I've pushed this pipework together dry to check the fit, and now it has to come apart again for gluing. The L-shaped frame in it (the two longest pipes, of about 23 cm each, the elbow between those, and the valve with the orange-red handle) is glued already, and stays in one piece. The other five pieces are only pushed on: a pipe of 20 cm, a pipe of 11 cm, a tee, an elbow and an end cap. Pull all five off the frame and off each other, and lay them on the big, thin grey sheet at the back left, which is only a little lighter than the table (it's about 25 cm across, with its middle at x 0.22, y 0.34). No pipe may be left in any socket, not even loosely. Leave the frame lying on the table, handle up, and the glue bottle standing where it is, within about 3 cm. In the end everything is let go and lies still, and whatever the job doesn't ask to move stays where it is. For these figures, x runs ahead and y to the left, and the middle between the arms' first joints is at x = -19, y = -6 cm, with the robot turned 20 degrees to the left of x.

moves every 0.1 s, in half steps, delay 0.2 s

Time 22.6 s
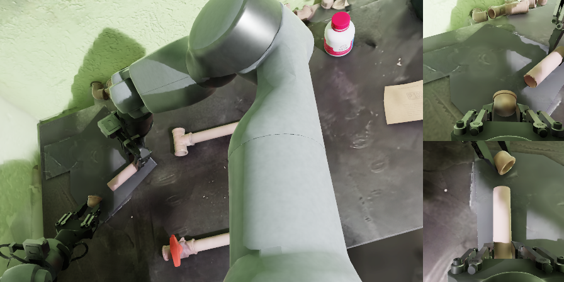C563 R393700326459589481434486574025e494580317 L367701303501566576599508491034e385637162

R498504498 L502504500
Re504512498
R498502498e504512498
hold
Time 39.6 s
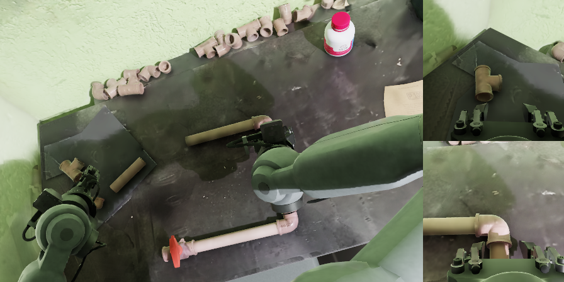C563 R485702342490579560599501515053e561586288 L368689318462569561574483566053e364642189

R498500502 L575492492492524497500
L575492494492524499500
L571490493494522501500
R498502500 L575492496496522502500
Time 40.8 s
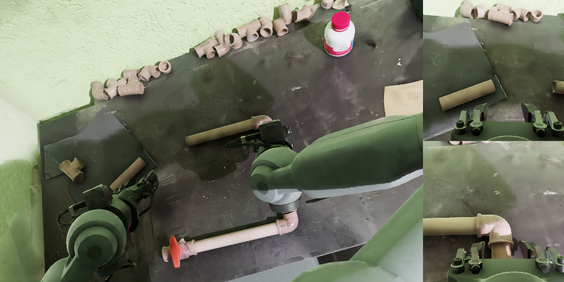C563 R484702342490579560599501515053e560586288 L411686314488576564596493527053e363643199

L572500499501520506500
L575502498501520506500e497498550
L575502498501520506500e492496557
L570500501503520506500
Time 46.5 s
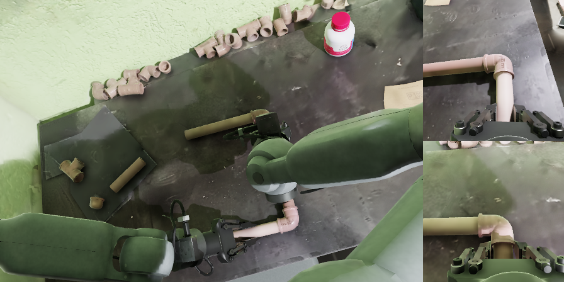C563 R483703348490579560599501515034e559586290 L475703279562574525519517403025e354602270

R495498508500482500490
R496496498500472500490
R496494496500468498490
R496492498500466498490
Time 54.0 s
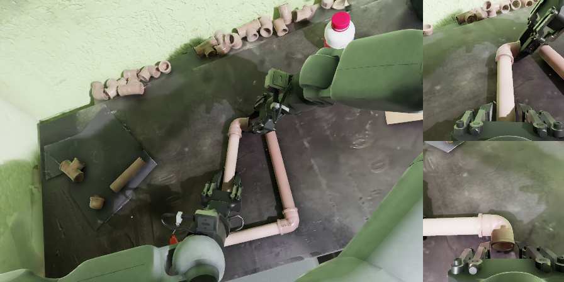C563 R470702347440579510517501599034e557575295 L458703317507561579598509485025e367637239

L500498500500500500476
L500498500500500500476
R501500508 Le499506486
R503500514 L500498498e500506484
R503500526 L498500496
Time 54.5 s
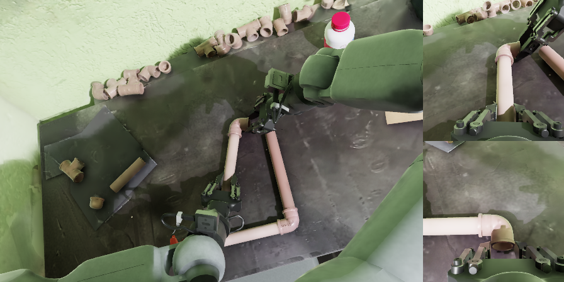C563 R470702348440579509517501599034e556575295 L459703317507561579598509485025e367638238

R505500533 L498500496
R501498530 L496498496
R500494524 L497496494
R496462516 L496466496
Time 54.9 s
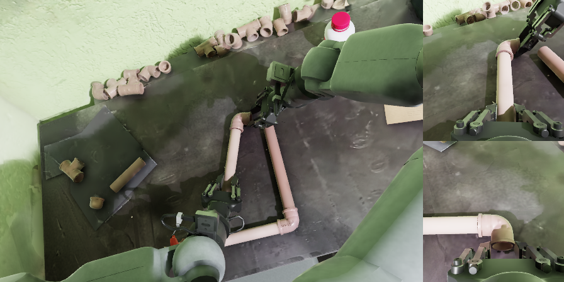C563 R471702353440580510517501598034e556575296 L459702316507560579598508485025e367638237

R497432512 L496438496
R497446510 L502450502e496506481
R499476508 L502482502e500508478
L496506496
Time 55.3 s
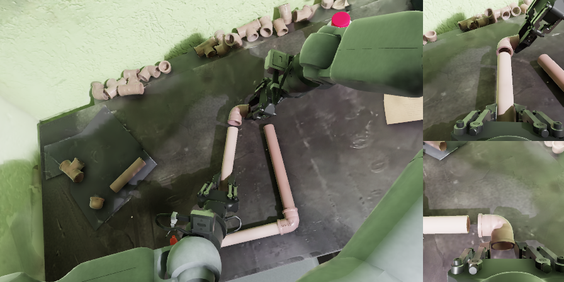C563 R471693355440579510517501599034e557572295 L459693316507560580598509484025e366638237

L496504500
L496504500
hold
hold
hold
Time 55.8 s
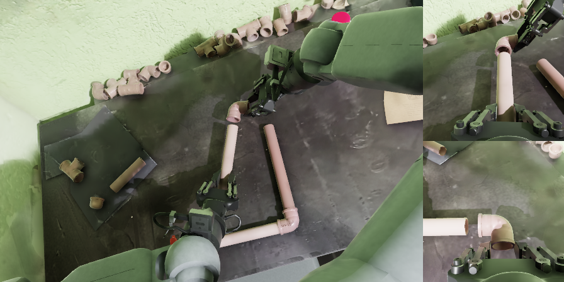C563 R471693355440579510517501599034e558571295 L458694315507560579598508485025e366639235

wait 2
R486496499 L483494504502496502490
R472494497500502500490 L467490507506494505490
R450486495498504502490 L449484509511490507490
R439482492 L439482510513486507490e486506462
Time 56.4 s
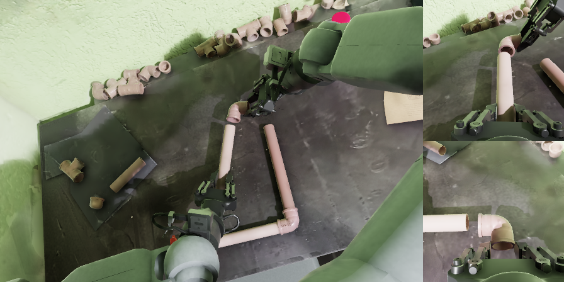C563 R469692355441580510519501598034e557571296 L453692317503558581599512488025e365639232

R432482493500504502490 L435482505511486509490e489510455
R432484493498504502490 L433484503511486509490
R431484489498504502490 L433482505513486509490
R432484493 L433484503511486509490e492508457
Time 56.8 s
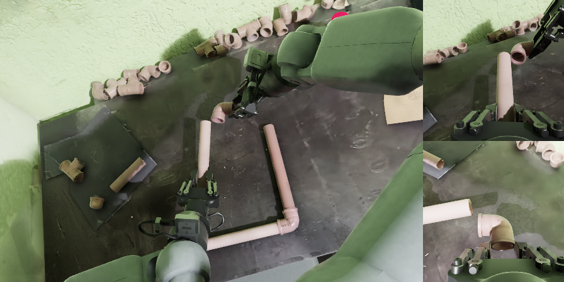C563 R459690353441580511522503598034e554571298 L441689318492551586598518498025e362640227

R431484489498502502490 L434486501511486511490e498512445
R433486491498504502490 L432490499509484509490
R433488491500504502490 L430490497509484511490
R433490489500504502490 L430488499511484513490e503508452
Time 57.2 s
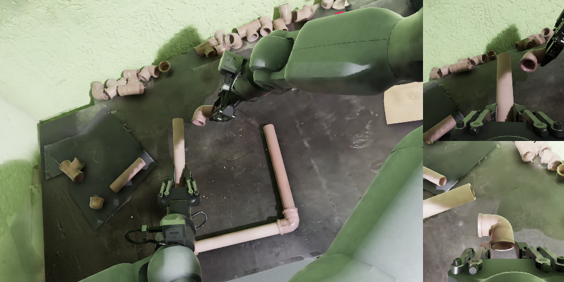C563 R447687353441580513526503597034e550572301 L428686319480543588596525510025e360641219

R431494485 L430492495511484513490e512512439
R431496485498502502490 L429500487507482511490
R431498487498504502490 L427498487507482511490
R433500487500504502490 L429494489507482513490e513508453
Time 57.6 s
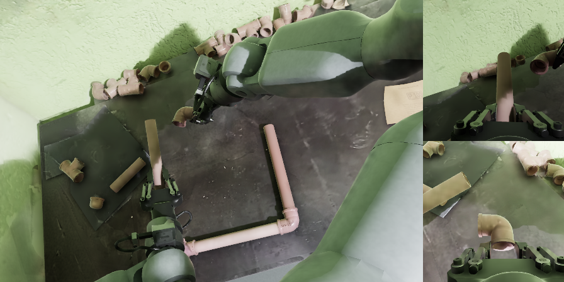C563 R435686351441580515529504596034e545574304 L413684318466534588592533523025e361642210

R431500485500504502490 L431498485507482513490e522510440
R431502483500504502490 L432506477505480511490
R431502483500502502490 L432504481505482509490
R431504483498502502490 L431502487505482509490e518504458
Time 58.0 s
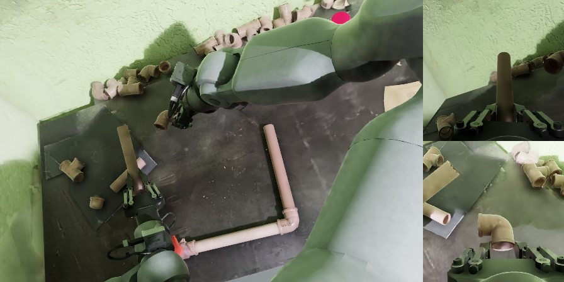C563 R423686350441579518533503594034e538576308 L399683315452525584584540536025e362643202

R433504487500504502490 L429504491504482504490e525506448
R433504487 L431512491498482498490
R433506483498502500490 L429506505499486492490
R433506487498504500490 L430506515501488486490e507498471
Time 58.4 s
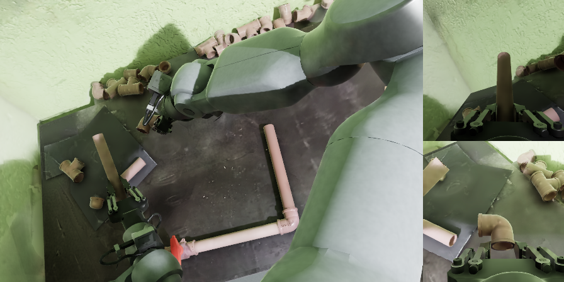C563 R410687348442579519536504593034e528580311 L383685314441523577578541547025e365643195

R431504487 L437506528500492478490e509498469
R433506485500504500490 L444514533495494467490
R433508487 L456506542495500465490
R431508483500502502490 L463502546495504465490
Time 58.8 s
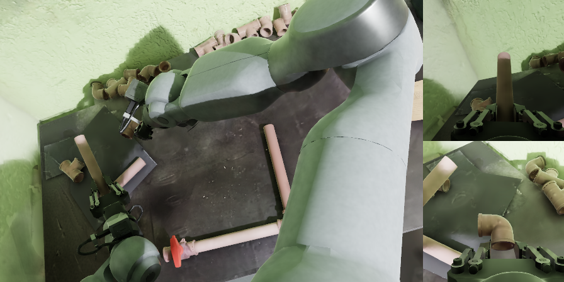C563 R400687347443579521539503592034e520583313 L373688318442534574581530550025e363642192

R435516485500502500490 L469508549494508465490
R437522486498504500490 L469512549494508465490
R447530487 L471522543493508471490e481492512
R459534488 L476526534494506477490e489496511
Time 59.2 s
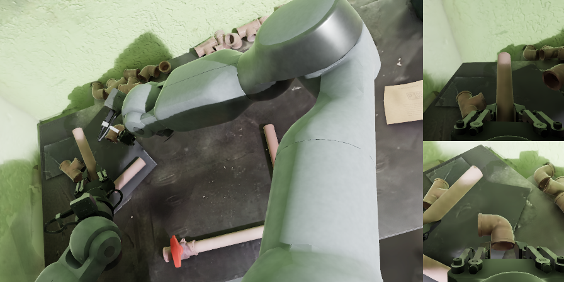C563 R388690346443579523541503591034e511588314 L366692327458552574589510544025e358640193

R471532491 L480530522494504483490
R481518492 L487516513497502492490
R489516493 L491514509
R492518497 L499520506500502496490
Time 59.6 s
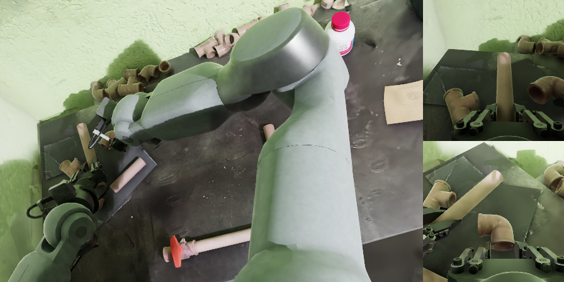C563 R382695344443579523541504591034e504592313 L363696332467559574591501540025e355639195

R494522495 L500522504
R494518495 L500518504498500496490
R494516495 L500514504
R494512497 L502510504
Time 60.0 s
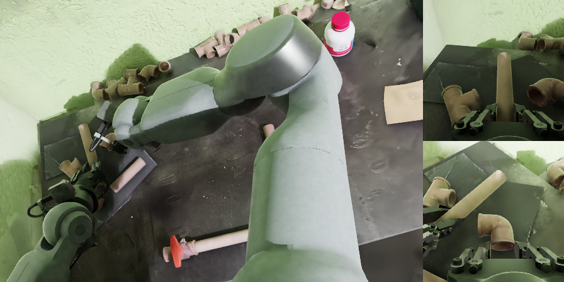C563 R382698344443579523541504591034e502593313 L362700333469560574592499540025e354638196

R494512495 L504508504
R494510495 L504508504500502498490
R494512495500502500490 L504508504
R496508498 L502508504
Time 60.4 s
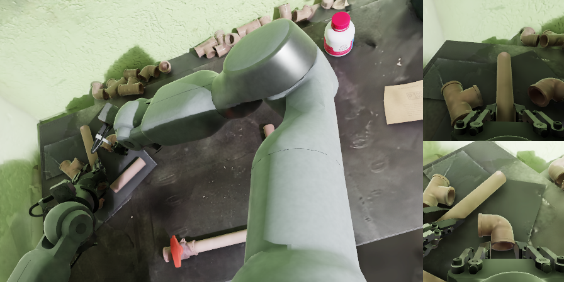C563 R381700344443579523542504591034e501594313 L362702333470561574592498539025e354639196

R494506495 L502504502
R496502498 L504500502
R496502498 L504498502
R496500498 L504498502
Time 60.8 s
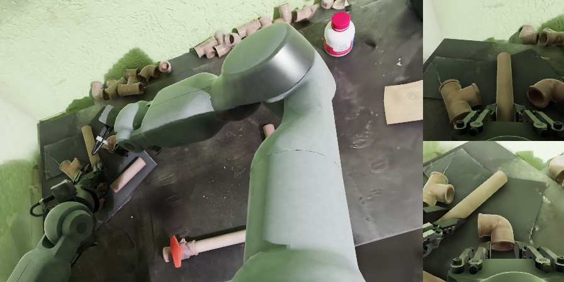C563 R381701344444579523542504591034e500595312 L362703333470561573592498539025e354639197

R496500498 L504498502
R496500496 L504498502
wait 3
R500500500500500500516 L502500500500500498517
R500500500500500500516 L502500500500500498517
R500500500500500500514 L500498500500500500515
L498500500500500500505
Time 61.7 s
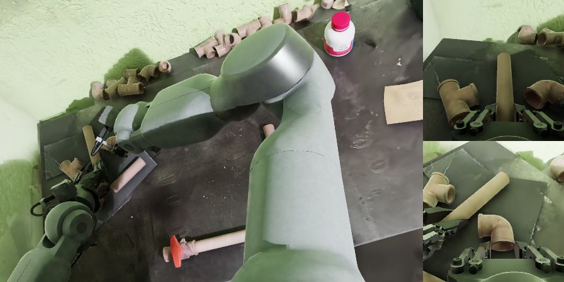C563 R381701344443579523542504591045e500595312 L362703334471561574592497539037e354639197

R502480498 L498484498
R504460498 L498470498
R512436501 L501448494504500502500
R522422504 L501438490508500505500
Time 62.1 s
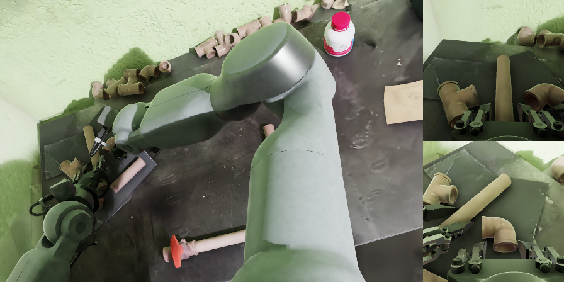C563 R380698342443579523542504591048e502593313 L362700334471561574592497539041e354638196

R530418499 L508436483512500505500
R534420497 L508436479516500506500
R526452501 L508464485510500503500
R511480507 L503490492
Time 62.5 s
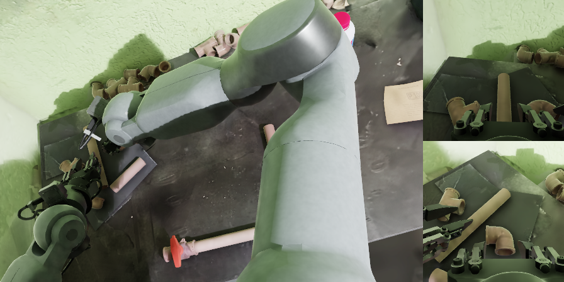C563 R385683341443579523542504591048e508587315 L363688331468554578592497539041e352637192

R508500505
R506500505
R506500505
R506500505
R504502502
hold
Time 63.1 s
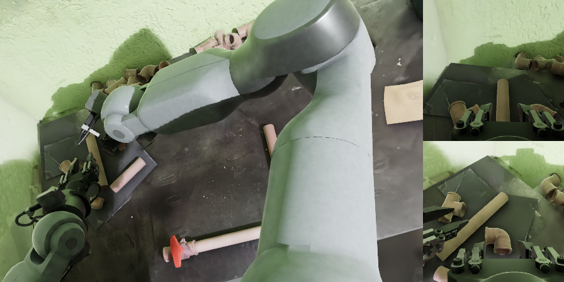C563 R386681341443579523542504591048e511584315 L364686330468553579592497539041e352636190

hold
hold
hold
hold
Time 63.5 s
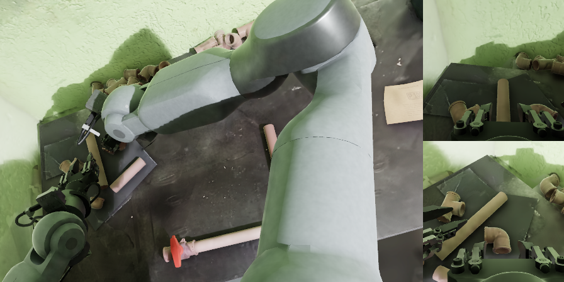C563 R386681341443579523542504591048e512584315 L364686330468553579592497539041e352636190

hold
hold
hold
hold
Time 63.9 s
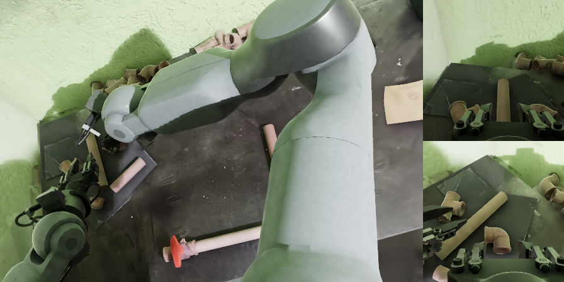C563 R386681341443579523542504591048e512584315 L364686330468553579592497539041e352636190

hold
hold
hold
hold
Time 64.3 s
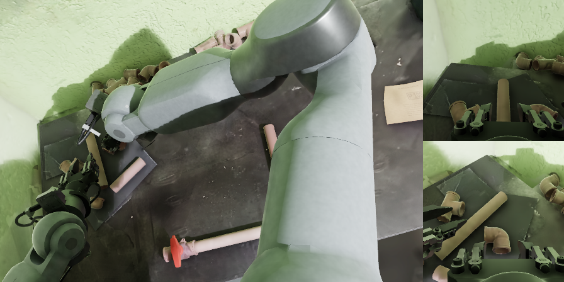C563 R386681341443579523542504591048e512584315 L364686330468553579592497539041e352636190

done
